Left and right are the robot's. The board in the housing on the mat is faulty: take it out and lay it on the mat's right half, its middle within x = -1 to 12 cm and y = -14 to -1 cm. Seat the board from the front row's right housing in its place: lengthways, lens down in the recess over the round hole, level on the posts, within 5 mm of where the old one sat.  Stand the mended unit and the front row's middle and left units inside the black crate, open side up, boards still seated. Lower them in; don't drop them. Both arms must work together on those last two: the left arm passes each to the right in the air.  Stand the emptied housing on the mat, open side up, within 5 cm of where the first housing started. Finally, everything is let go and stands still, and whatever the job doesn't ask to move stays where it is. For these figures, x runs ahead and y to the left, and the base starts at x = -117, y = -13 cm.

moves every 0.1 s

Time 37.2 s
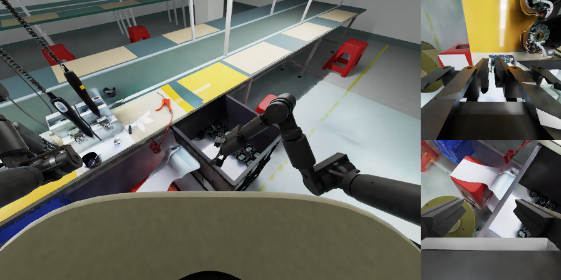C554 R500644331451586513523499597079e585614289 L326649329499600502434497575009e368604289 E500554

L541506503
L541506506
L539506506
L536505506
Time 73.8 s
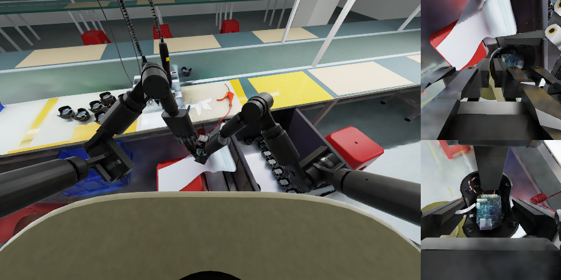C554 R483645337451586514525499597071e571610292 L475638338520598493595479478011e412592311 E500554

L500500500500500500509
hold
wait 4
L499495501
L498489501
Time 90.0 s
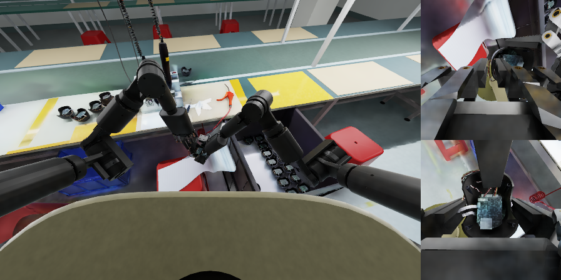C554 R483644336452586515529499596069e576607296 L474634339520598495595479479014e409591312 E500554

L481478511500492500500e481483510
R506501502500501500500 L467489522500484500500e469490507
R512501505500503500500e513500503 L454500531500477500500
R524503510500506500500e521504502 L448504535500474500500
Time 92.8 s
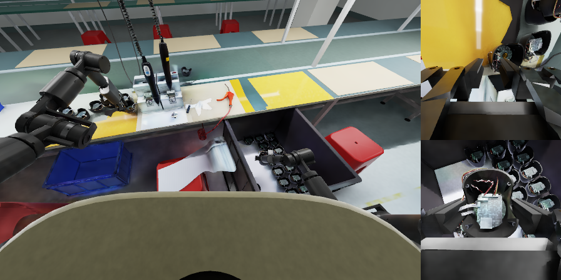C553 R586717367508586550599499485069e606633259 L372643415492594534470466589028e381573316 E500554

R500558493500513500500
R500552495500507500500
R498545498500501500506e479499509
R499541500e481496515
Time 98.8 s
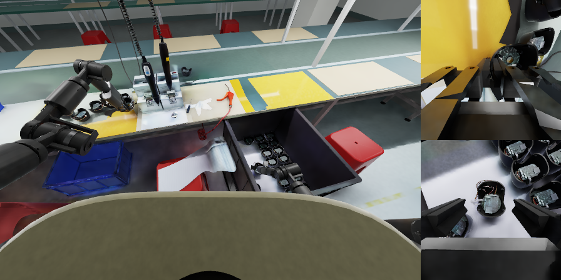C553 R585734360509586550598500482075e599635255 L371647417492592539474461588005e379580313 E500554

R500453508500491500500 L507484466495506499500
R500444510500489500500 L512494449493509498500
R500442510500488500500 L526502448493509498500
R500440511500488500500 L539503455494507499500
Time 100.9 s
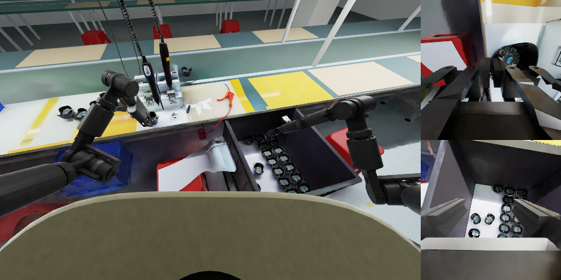C554 R582652375481586547592499539075e628613282 L412652390500596529486472595005e392601306 E500554

L500503500
L500504500
L500504500
L500503500
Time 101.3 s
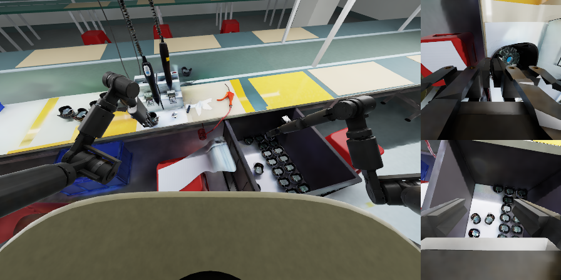C554 R582652375481586547592499539075e628613282 L412654390500596529486472595005e392601306 E500554

L500500500
L500500500
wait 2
L500500500500500500514
L500501500500500500513
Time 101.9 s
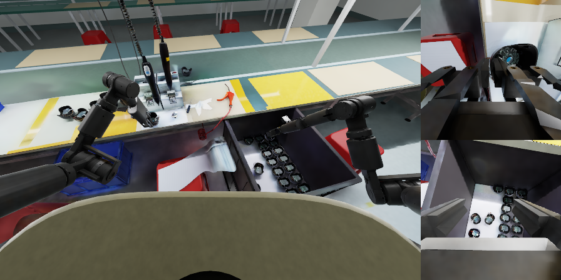C554 R582653375481586547592499539075e628613282 L412654390500596529486472595011e392601306 E500554

L500501500500500500509
hold
hold
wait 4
L500493498
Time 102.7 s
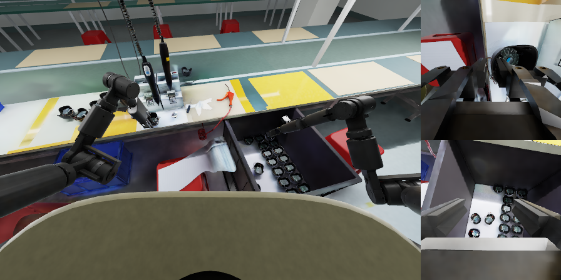C554 R582653375481586547592499539075e628613282 L412654390500596529486472595016e392601306 E500554

L500487496
L500478494500500500505
L500470491500500500505
L500468491500500500521
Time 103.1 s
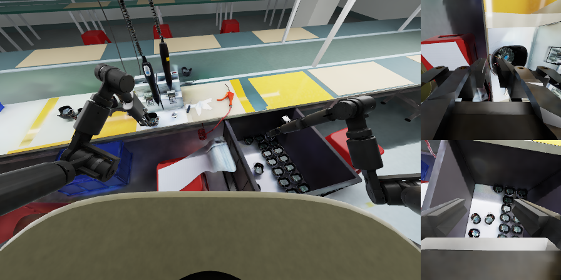C554 R582653375481586547592499539075e628613282 L412644386500596528486472595022e392599307 E500554

L501469491500500500519
L500476493500500500521
L500483495500500500511
L500491498500500500506
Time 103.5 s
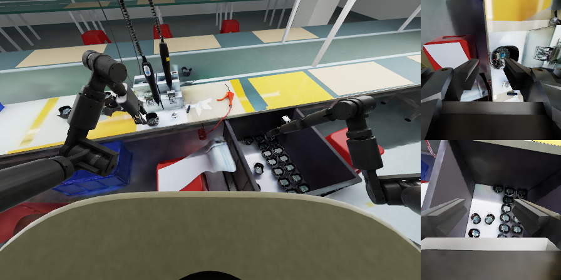C554 R582653375481586547592499539075e628613282 L411635384500596528486472595045e393596309 E500554

L500498500
hold
hold
hold
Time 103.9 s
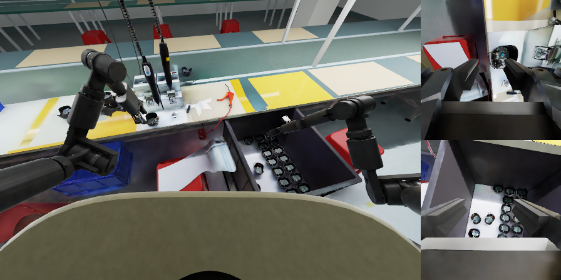C554 R582653375481586547592499539075e628613282 L412634384500596528486472595045e393596309 E500554

hold
hold
hold
hold
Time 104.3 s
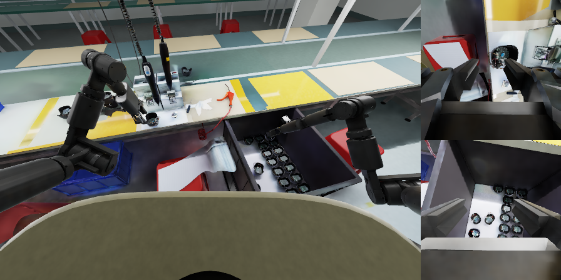C554 R582653375481586547592499539075e628613282 L412634384500596528486472595045e393596309 E500554

hold
hold
hold
hold
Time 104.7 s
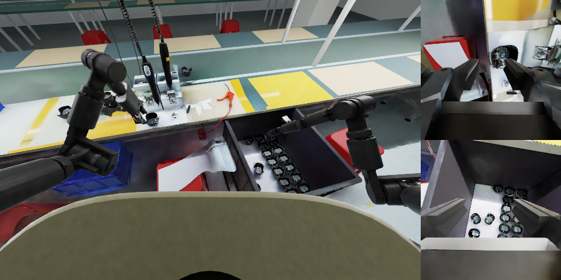C554 R582653375481586547592499539075e628613282 L412634384500596528486472595045e393596309 E500554

done
